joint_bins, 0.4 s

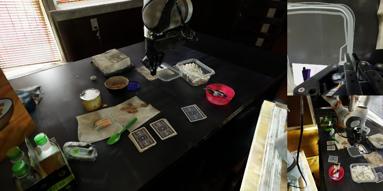R joints -2 22 -6 -123 3 146 9, 571 -73 108, 2 1 -100, 31 95 1, 7. Camera 209 495 486, 48 -64 -60, -82 -58 -3

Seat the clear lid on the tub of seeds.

106 125 115 120 133 133 115 0
